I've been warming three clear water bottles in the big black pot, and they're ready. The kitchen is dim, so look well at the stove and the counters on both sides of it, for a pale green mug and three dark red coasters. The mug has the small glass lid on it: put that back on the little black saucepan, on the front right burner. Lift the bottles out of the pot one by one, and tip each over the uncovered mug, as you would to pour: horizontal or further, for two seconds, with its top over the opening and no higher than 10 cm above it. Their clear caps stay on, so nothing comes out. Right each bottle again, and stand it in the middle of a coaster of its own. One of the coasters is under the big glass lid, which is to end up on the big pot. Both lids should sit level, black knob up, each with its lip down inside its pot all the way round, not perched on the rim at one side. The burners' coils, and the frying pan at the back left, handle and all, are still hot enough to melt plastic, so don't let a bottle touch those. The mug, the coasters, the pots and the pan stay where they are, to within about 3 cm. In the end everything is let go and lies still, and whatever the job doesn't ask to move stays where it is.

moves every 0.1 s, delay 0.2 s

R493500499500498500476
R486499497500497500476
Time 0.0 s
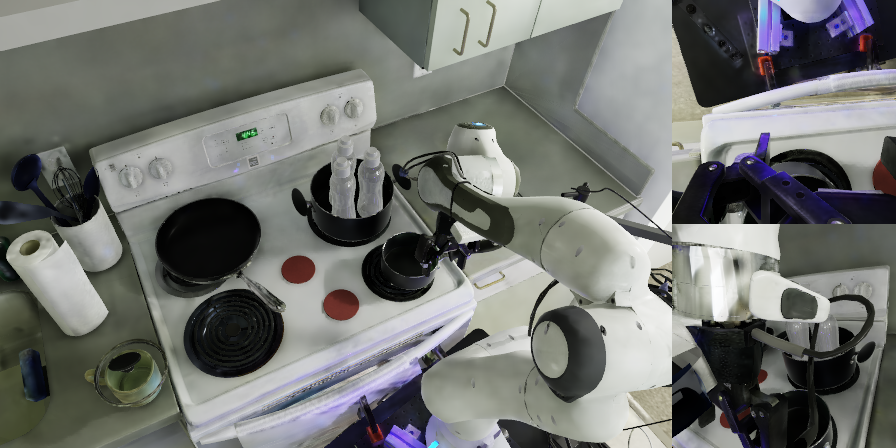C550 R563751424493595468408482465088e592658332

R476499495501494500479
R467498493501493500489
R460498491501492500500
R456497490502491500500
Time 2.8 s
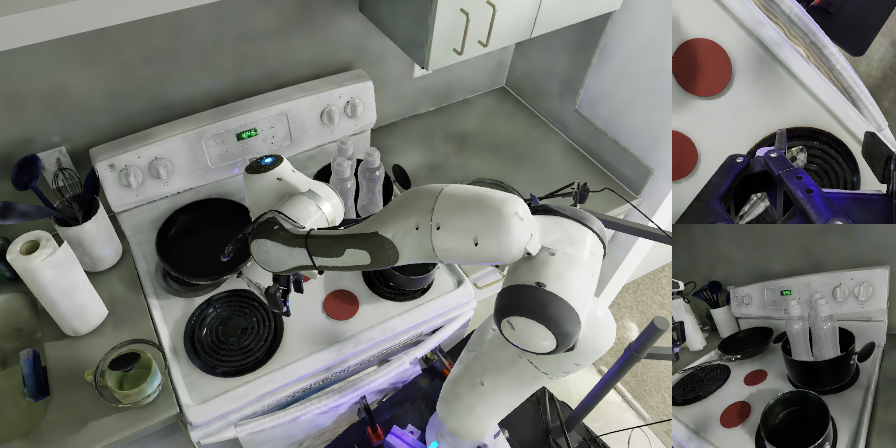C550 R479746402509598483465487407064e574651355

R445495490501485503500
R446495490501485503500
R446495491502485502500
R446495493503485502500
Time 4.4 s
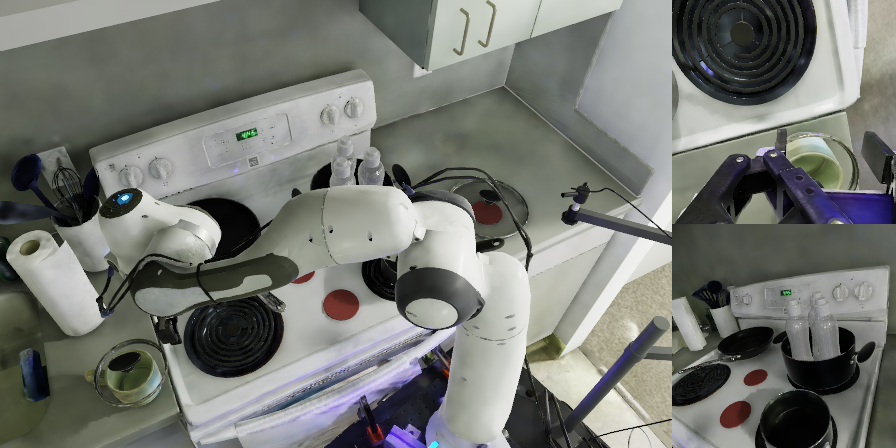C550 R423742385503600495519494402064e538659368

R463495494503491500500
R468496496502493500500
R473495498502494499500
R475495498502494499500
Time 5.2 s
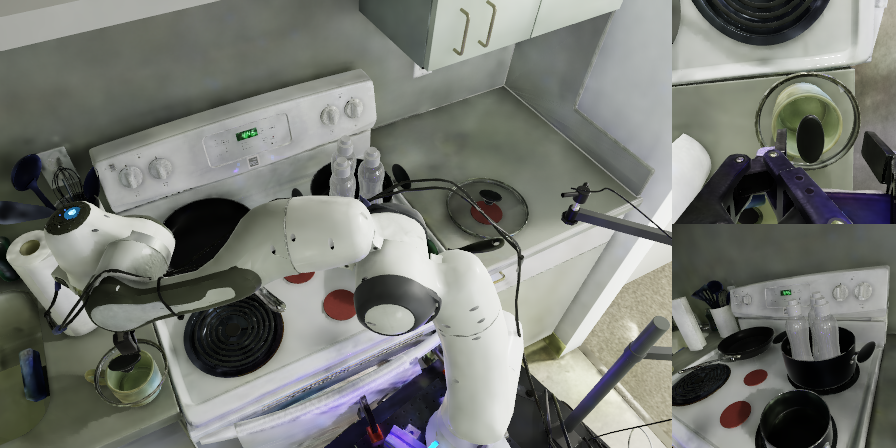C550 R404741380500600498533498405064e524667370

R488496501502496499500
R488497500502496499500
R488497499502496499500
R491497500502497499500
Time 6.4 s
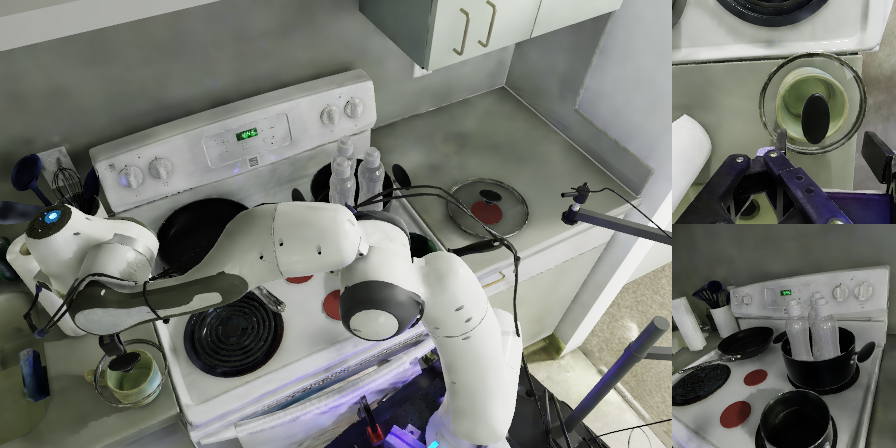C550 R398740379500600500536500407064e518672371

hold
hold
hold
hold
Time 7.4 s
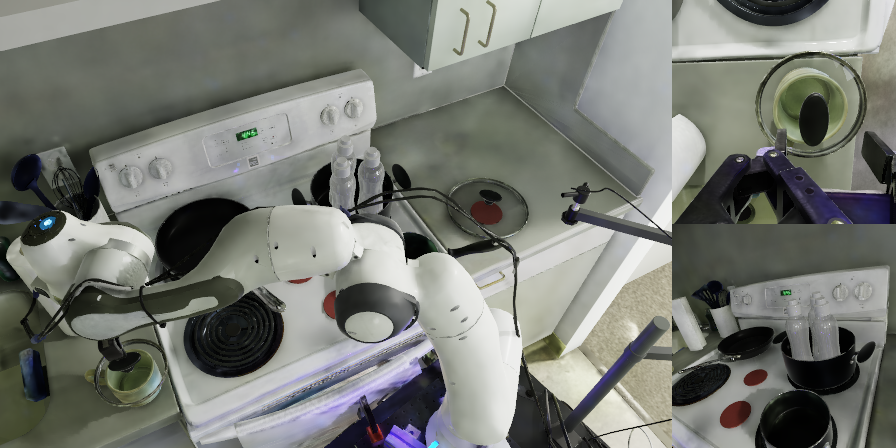C550 R397743378502600500539499408064e516673371

R496534498500498502500
R498527499
R499521500500499503500
R500516500500500503500
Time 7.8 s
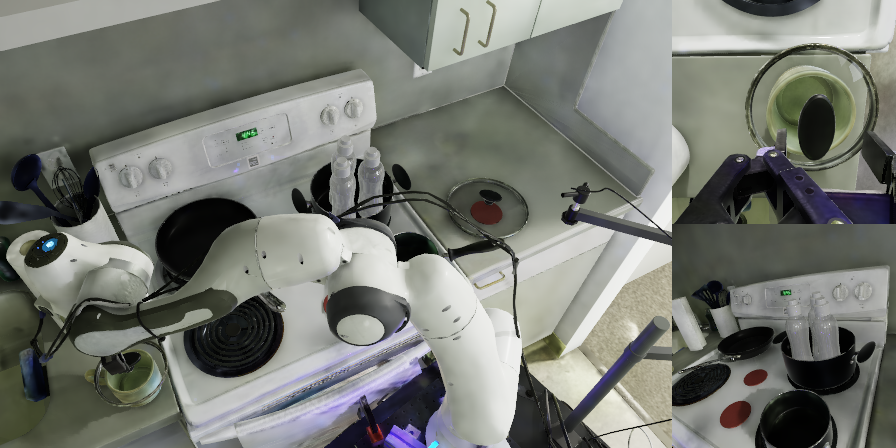C550 R396754376503600500541498409064e513676371

R500513501500500503500
R501512502
R501513503
R501512503
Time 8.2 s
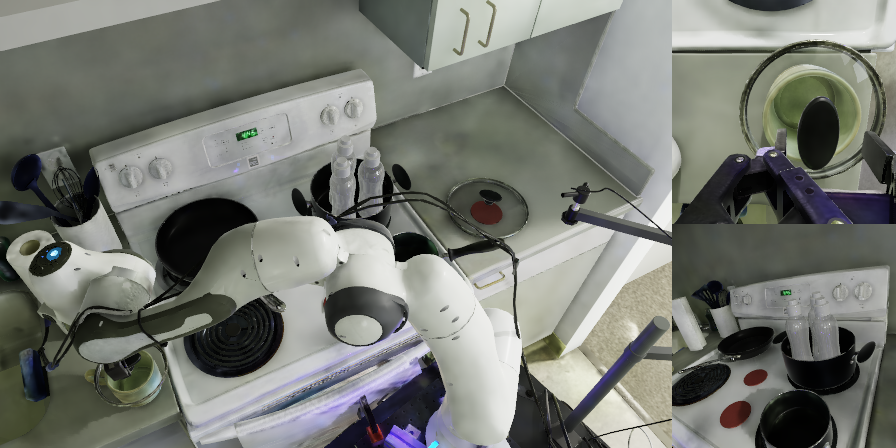C550 R395759376503600499541498409064e513677371

R501511503
R500510503
R500508504
R500506504
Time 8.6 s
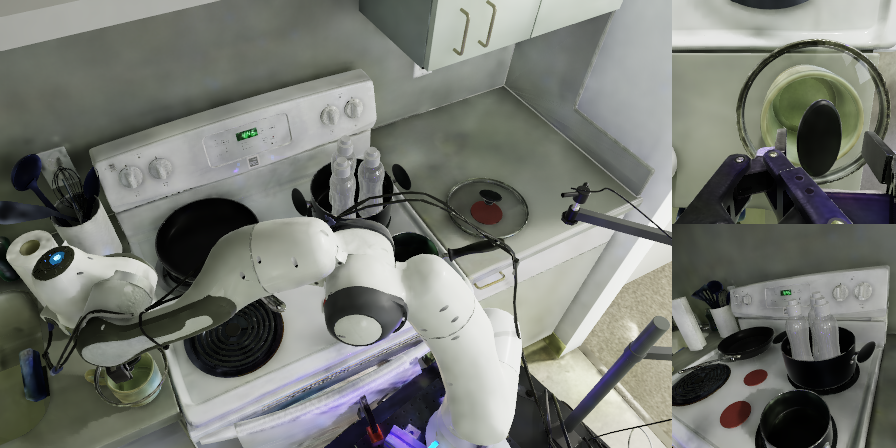C550 R395761375503600499542498409064e513677371

R501504504
R501504504
R501503503501501503460
R502503503501501502460
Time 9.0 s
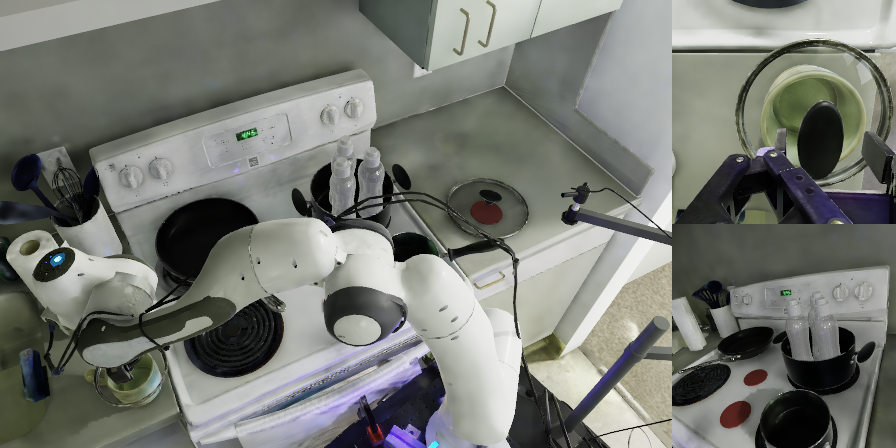C550 R395762376502600499542498409064e512677371

R504500502501501501460
R504497501501501500460
R504496501501501500460
R502497500500501500464
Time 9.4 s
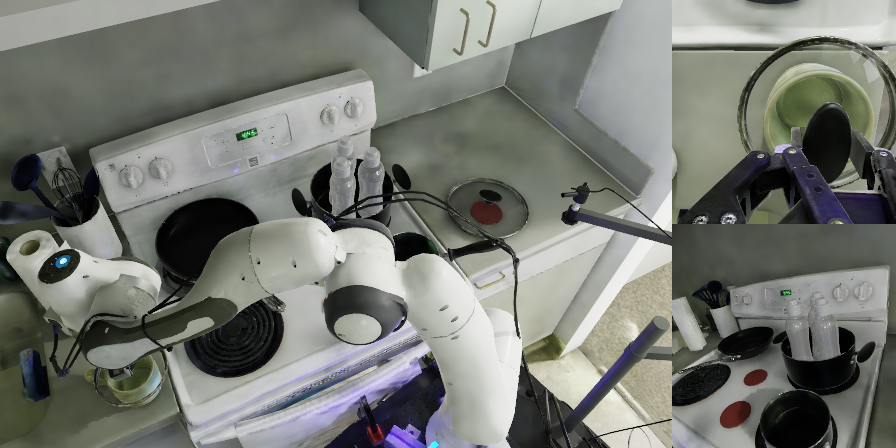C550 R395764376501600500541499409039e513677372

R501497500500501500464
R500497500500501500464
R499498500
R498498499
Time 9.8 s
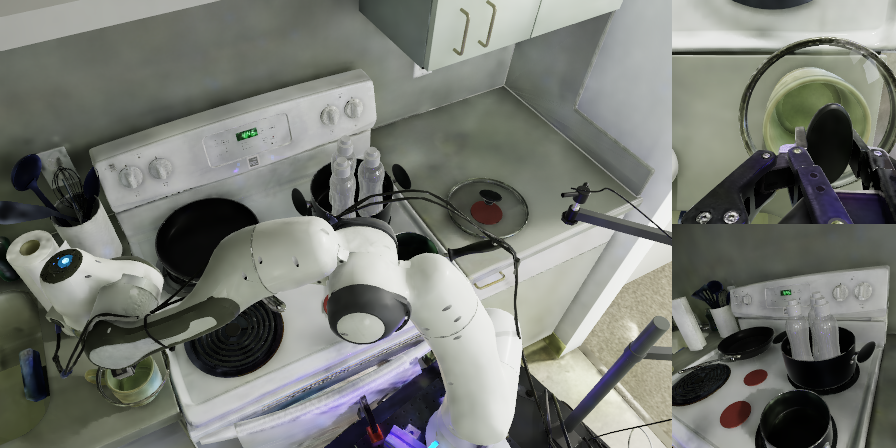C550 R396763377501600500541500409036e514676371

R498499499
R498499499
R498499499
R498499499
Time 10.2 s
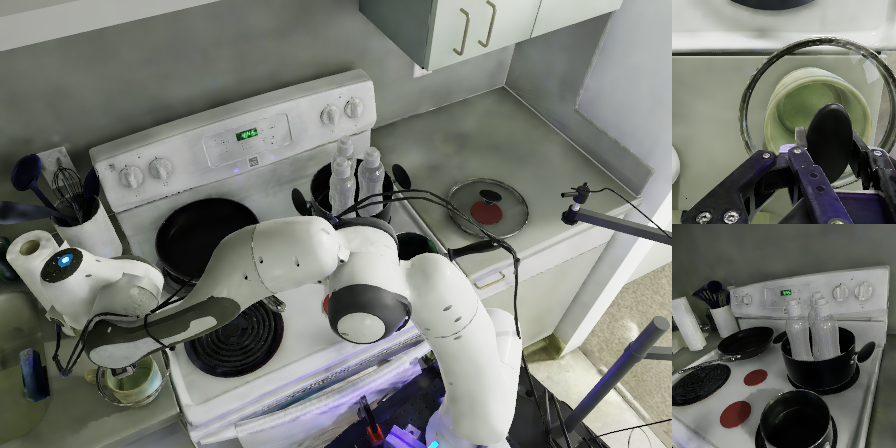C550 R396763377501600500541500409036e514676371

R498499499
R498499499
R498499499
hold
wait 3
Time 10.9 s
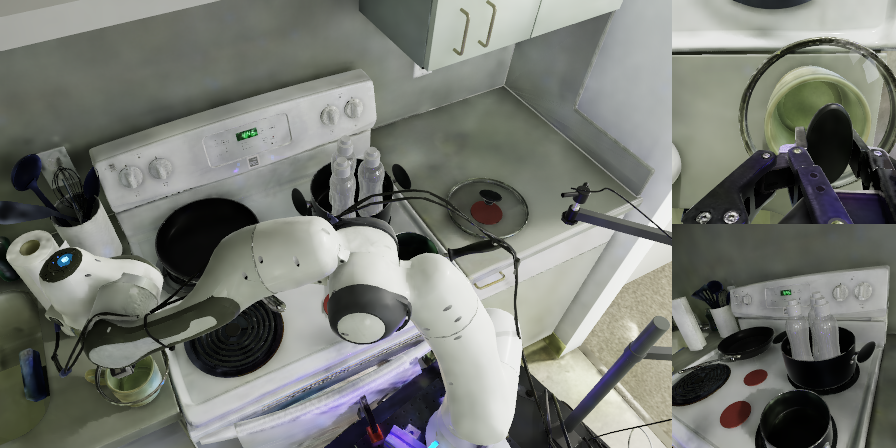C550 R395762377500600500541500409036e514676371

hold
R501502500
R500502499
hold
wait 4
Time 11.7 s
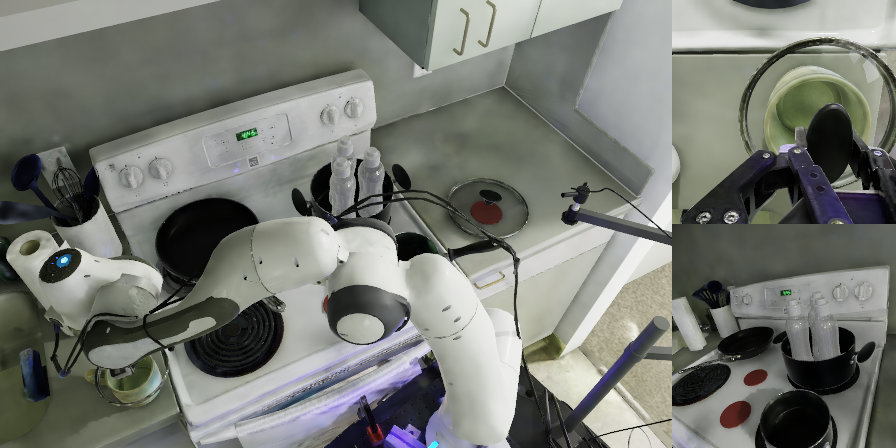C550 R395763376501600500541500409036e514676371

hold
R501495500
R501490500
R501478500
R501467499
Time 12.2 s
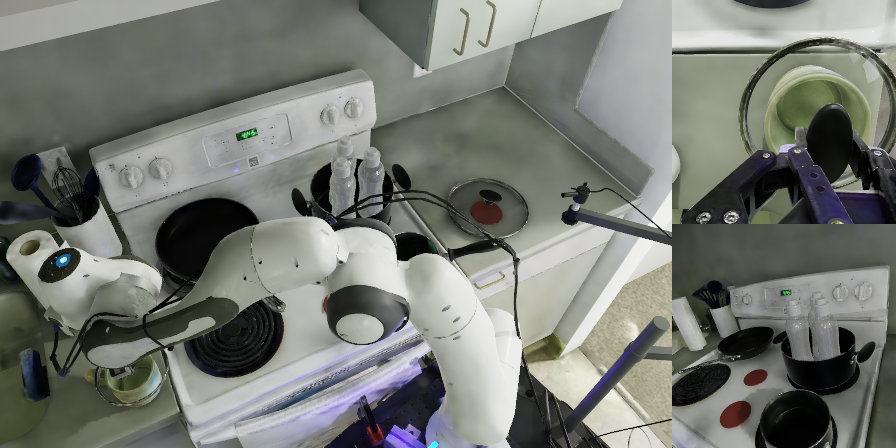C550 R395762376501600500541500409036e513676371

R508462502500501501490
R516460504500503501490
R529465509500505500490
R539471515499507499490
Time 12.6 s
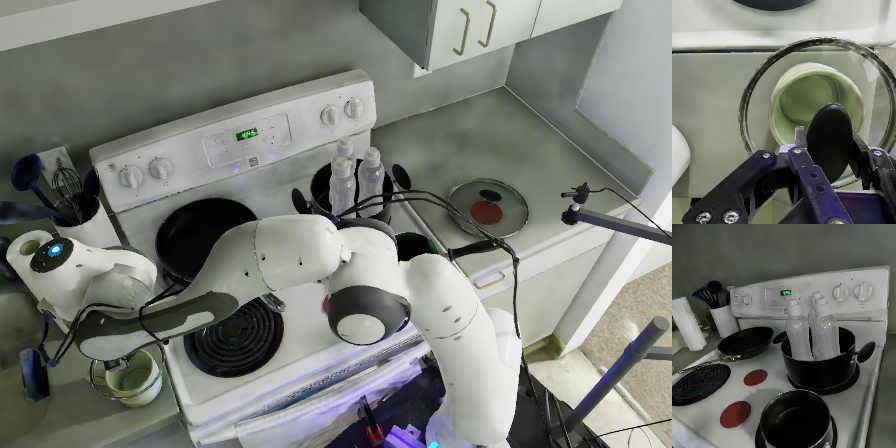C550 R395755377500600500540500408036e514675371

R548480519500509499490
R554486521500511499490
R558491521500512499490
R559493520500513499490
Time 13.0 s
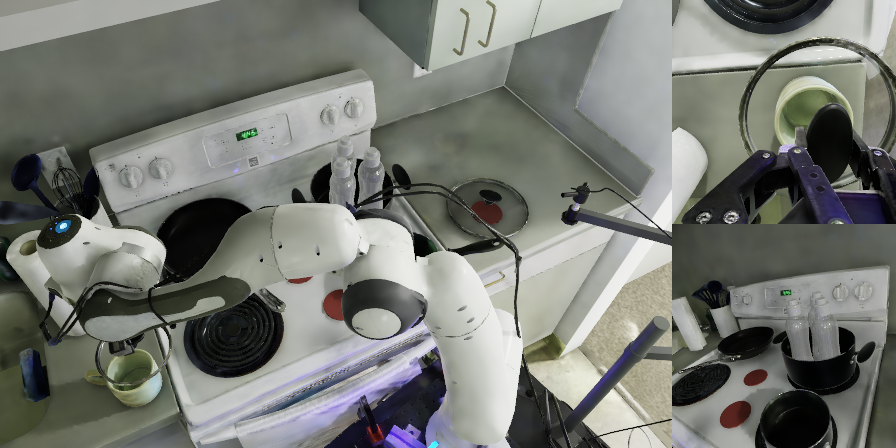C550 R403745382501600500532499405036e522669371

R558495521501514500490
R557497521501514501490
R555498521501514501490
R554500521501515502490
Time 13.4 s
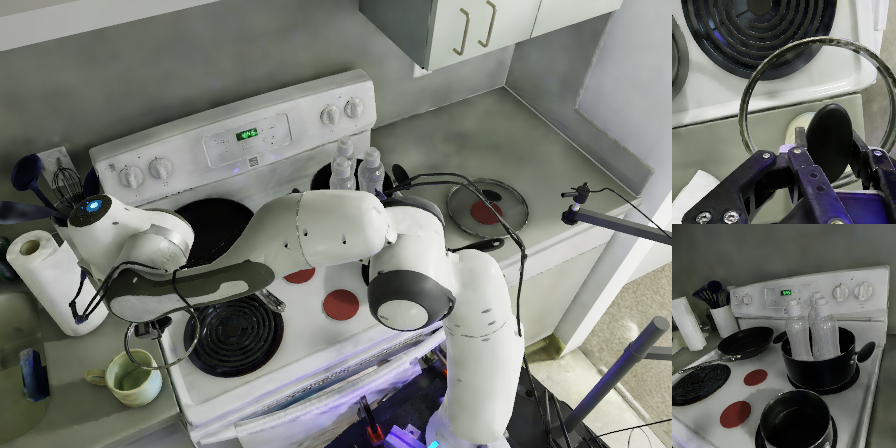C550 R415743388504600499521498402036e531663370

R554501521501515502490
R553501521501515502490
R553501520501516502490
R552501520501516503490
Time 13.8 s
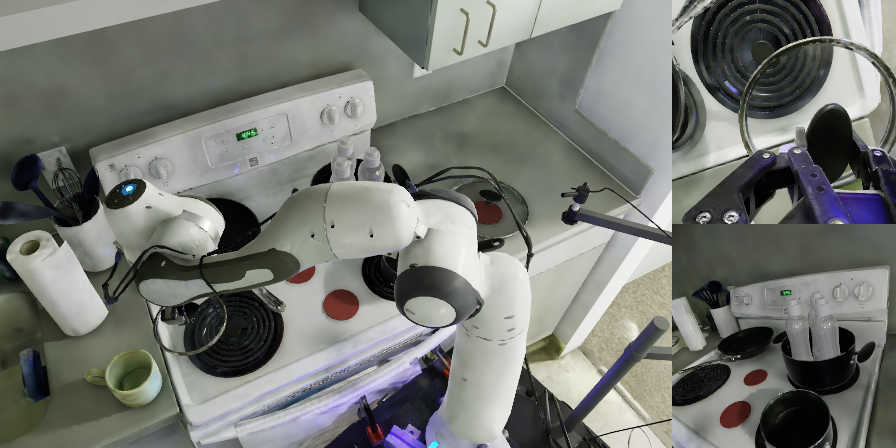C550 R429741394506600499507498400036e541657368

R552501520501516503490
R552502520501516503490
R552502520501516503490
R551502520502516504490
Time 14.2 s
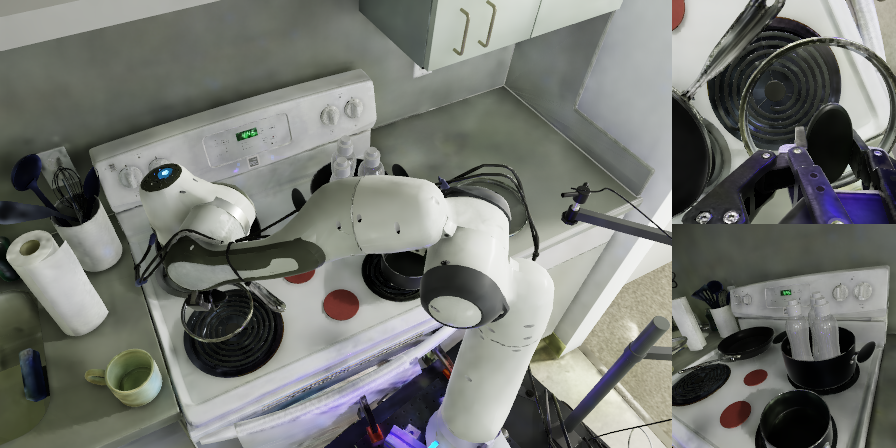C550 R442740401507600497491498400036e550654366

R550502520502516504490
R550503519502516504490
R551503518502516504490
R550504518501516504490
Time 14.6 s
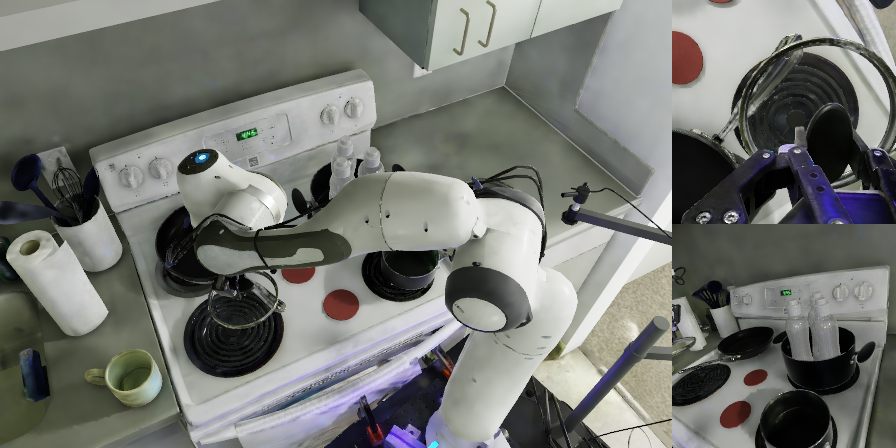C550 R455739408506600496475498403036e559652363

R550504518502516504490
R550505518502516504490
R550506518502516504490
R549507517502517504490
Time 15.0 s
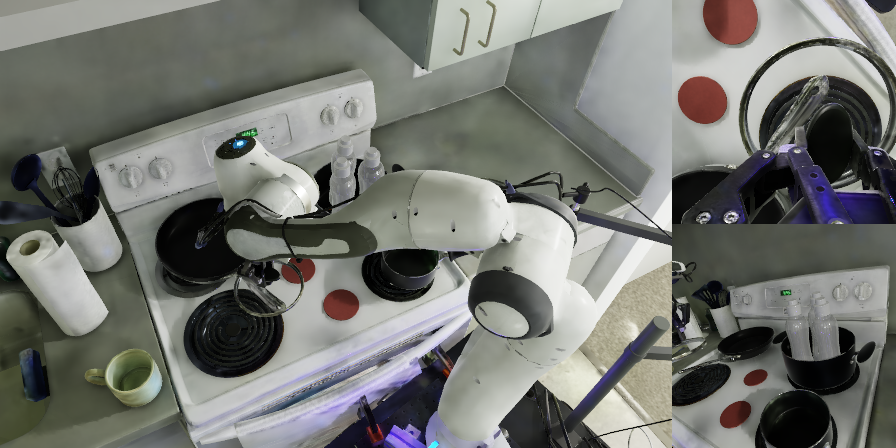C550 R470739416505600495458497409036e569651359

R549509517502517504490
R549510516503517504490
R548511516503516503490
R548511516503516503490
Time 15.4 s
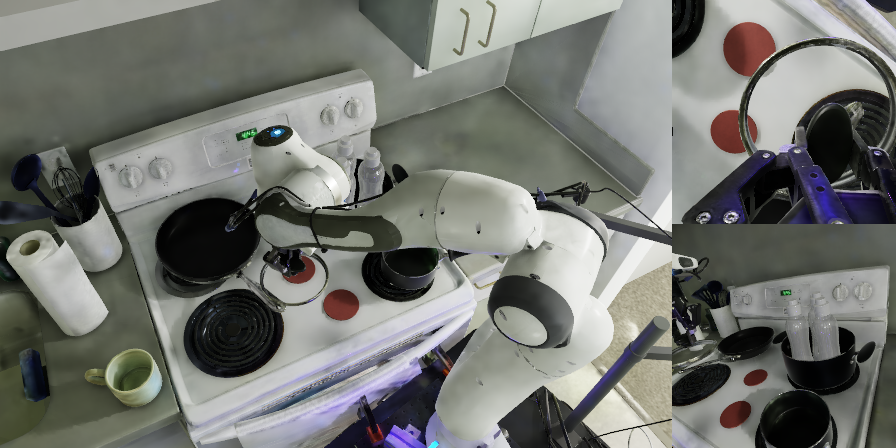C550 R482739421503600494445497416036e575651355

R548512517504516502490
R548512518504517501490
R549513519505516501490
R550513520505516500490
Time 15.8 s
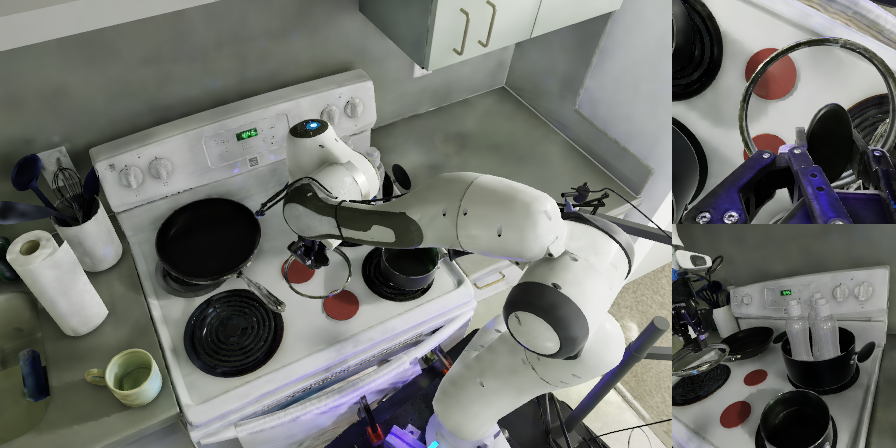C550 R494740426501600493432495427036e581651351

R550514521506516499490
R550514521506516499490
R550513521506515499490
R550513521506515499490
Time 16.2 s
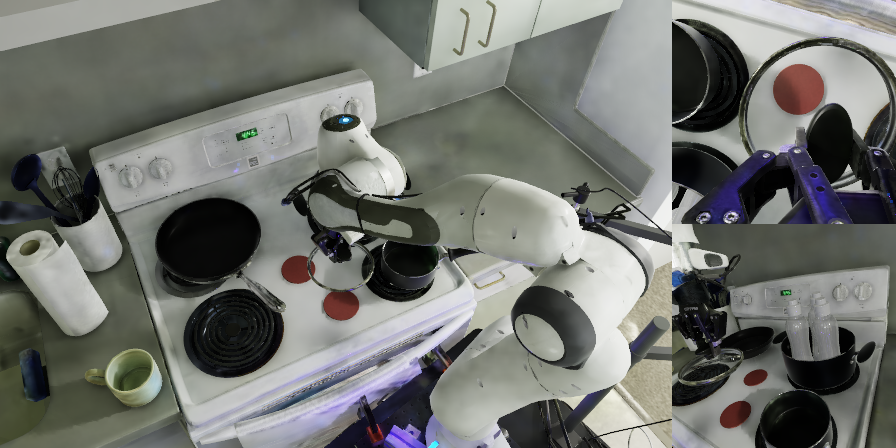C550 R507743432500600492421495439036e584652348

R550513521506515499490
R549513521506514499490
R549513521506514498490
R548513521506513498490
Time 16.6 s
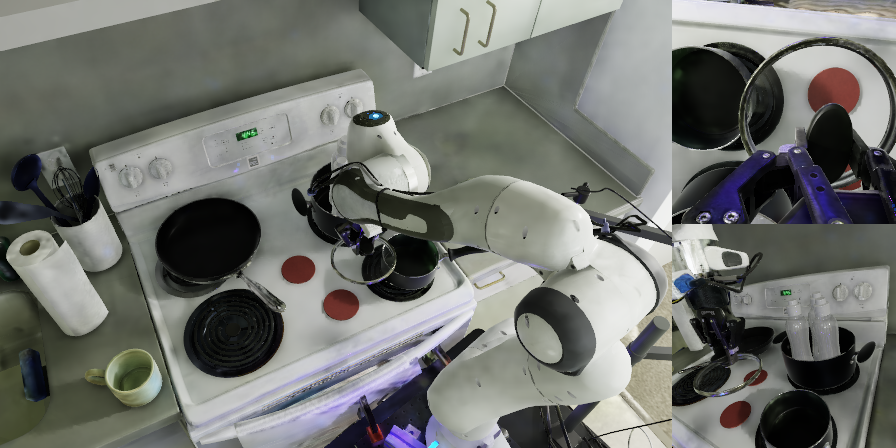C550 R520745438500600493412496452036e586653345

R548512521506513498490
R546512520506512499490
R535510514506508499490
R531510512506506499490
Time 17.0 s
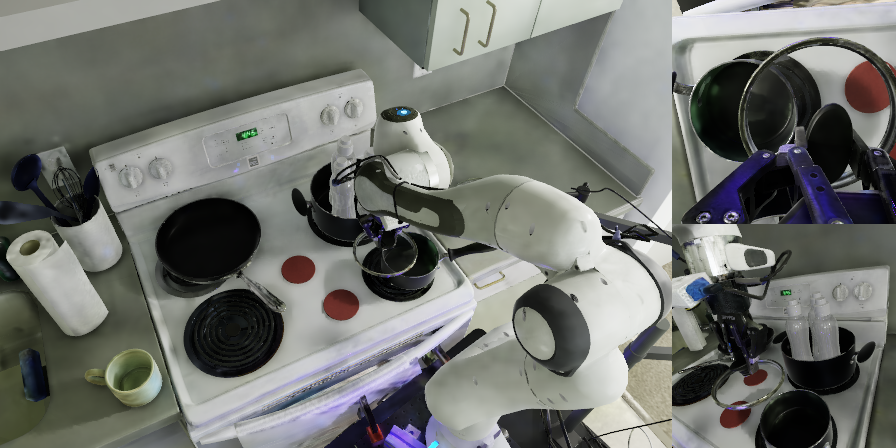C550 R533747445500600494406498465036e586653344

R526509510505505498490
R525508509505504498490
R523508509505504498490
R519508507505503498490
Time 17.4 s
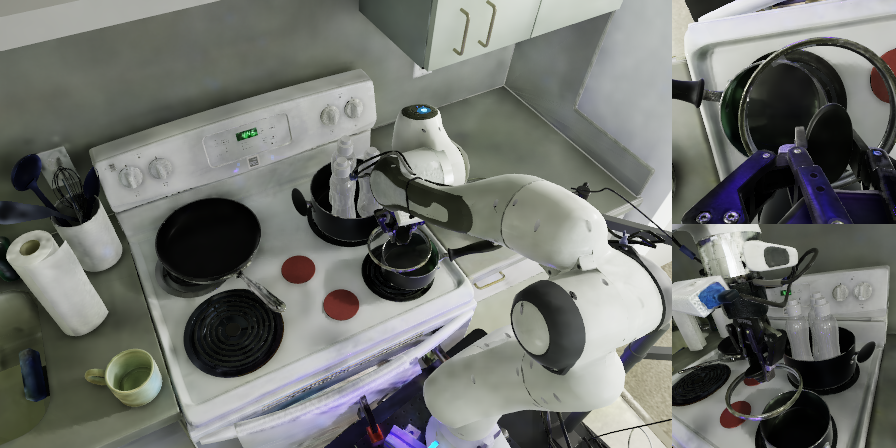C550 R541748449499600495404498473036e586653343

R517508506505502498490
R515509505505501498490
R515509505505501498490
R515508505504502498490
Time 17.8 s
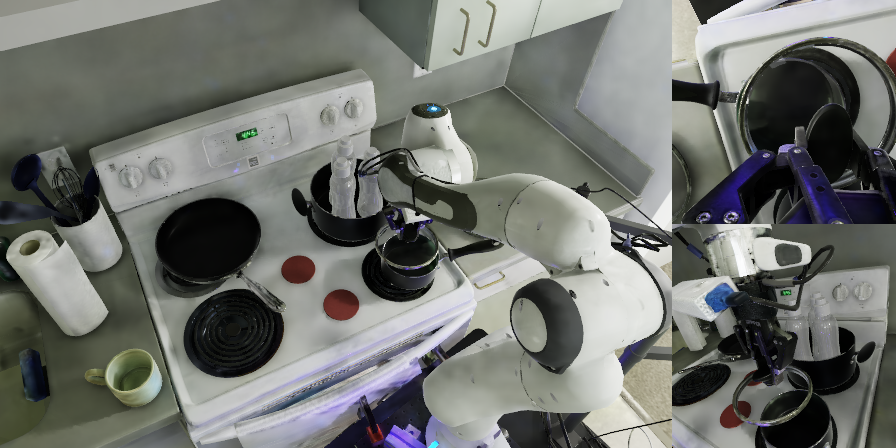C550 R546748451499600496403498477036e586653343

R515508506504502498490
R514508505504501498490
R511508505504500497490
R509507503504500497490
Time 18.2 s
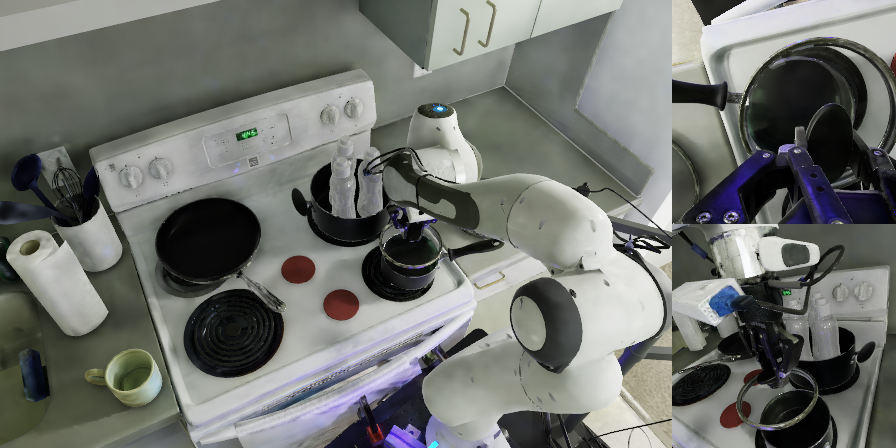C550 R548749452498600496402497479036e586653343

R507507503504499497490
R507507503504499498490
R507507503504499498490
R507507503504499498490
R506506501503499498490
